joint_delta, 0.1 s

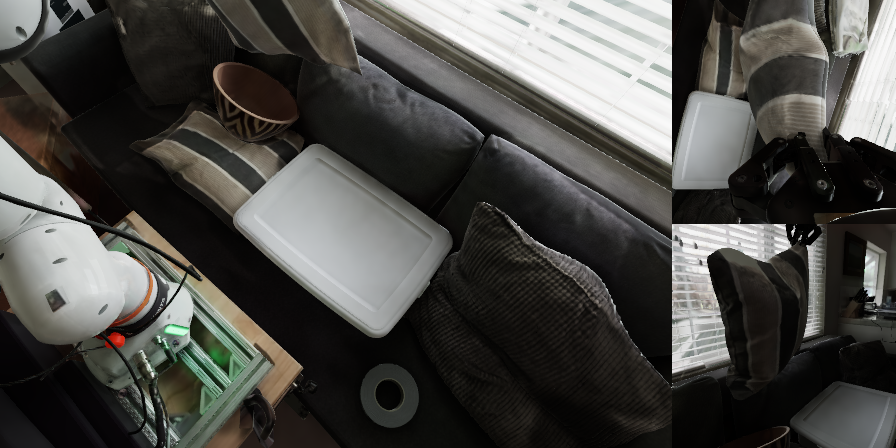R joints -9 6 25 -78 9 100 87, 610 211 885, 22 28 -93, 91 27 30, 21. Camera 110 -396 1119, 34 30 -89, 66 -75 0

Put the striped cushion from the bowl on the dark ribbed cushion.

R470411475373532568436479
